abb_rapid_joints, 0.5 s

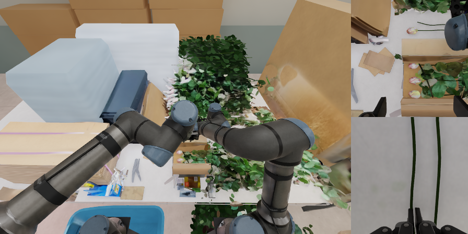R joints -74 -118 -104 -48 90 -73, 607 -267 21, 1 -1 -100, 100 -1 1, 5. L joints -127 -79 -100 -76 102 -37, 332 -45 374, 34 1 -94, 1 -100 0, 87. Camera -54 -23 947, 68 1 -73, 1 -100 0
T_ROB_R: MoveAbsJ [-73.7,-118.0,-103.6,-48.3,89.7,-73.2], vmax, fine, tool0;
T_ROB_R: g_MoveTo 5.2;
T_ROB_L: MoveAbsJ [-127.3,-78.5,-99.7,-76.0,102.2,-36.8], vmax, fine, tool0;
T_ROB_L: g_MoveTo 86.9;

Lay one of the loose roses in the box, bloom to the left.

T_ROB_R: MoveAbsJ [-73.6,-118.0,-103.8,-48.2,89.7,-73.1], vmax, fine, tool0;
T_ROB_R: g_MoveTo 20.2;
T_ROB_L: g_MoveTo 87.6;
